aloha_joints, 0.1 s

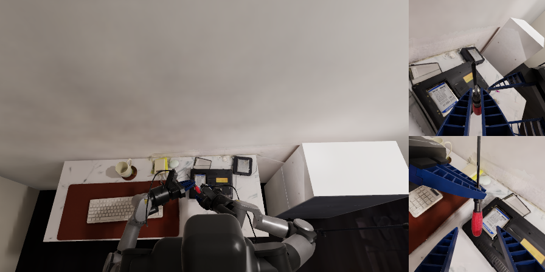R joints -23 -44 54 -132 -12 56 -59, 327 11 188, 53 56 -64, 73 -69 1, 60. L joints -1 29 -7 -111 -99 -55 -61, 369 55 213, 41 -83 -37, -65 -56 51, 13. Camera 53 -17 1366, 46 0 -89, -3 -100 -2
[-0.026, 0.504, -0.126, -1.932, -1.724, -0.961, -1.064, 0.12, -0.402, -0.768, 0.939, -2.308, -0.205, 0.973, -1.036, 0.59]

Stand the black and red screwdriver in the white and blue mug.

[-0.027, 0.511, -0.109, -1.913, -1.730, -0.951, -1.057, 0.00, -0.397, -0.768, 0.939, -2.307, -0.203, 0.973, -1.036, 0.59]
